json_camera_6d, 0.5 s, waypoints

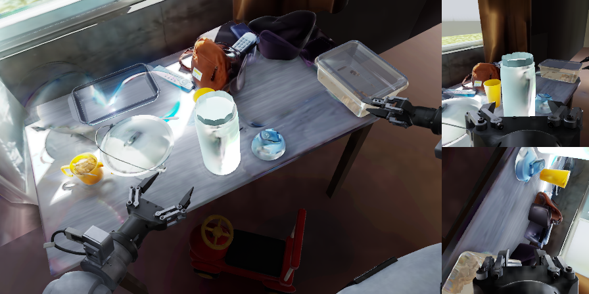R 408 -115 903, -63 -29 72, -56 -47 -68, 44. L -101 76 715, 44 -59 68, 89 33 -30, 89. Camera 857, -8 -55 -83
{"right": {"position": [0.408, -0.115, 0.903], "rotation": [-0.535, 0.834, -0.136, -0.563, -0.471, -0.679], "gripper": 0.044}, "left": {"position": [-0.101, 0.076, 0.715], "rotation": [0.048, -0.738, -0.673, 0.894, 0.332, -0.300], "gripper": 0.089}}

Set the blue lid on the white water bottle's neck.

{"right": {"position": [0.311, -0.092, 0.913], "rotation": [0.013, 0.999, -0.030, -0.694, -0.013, -0.720], "gripper": 0.044}, "left": {"position": [-0.101, 0.076, 0.716], "rotation": [0.048, -0.738, -0.673, 0.894, 0.332, -0.300], "gripper": 0.090}}
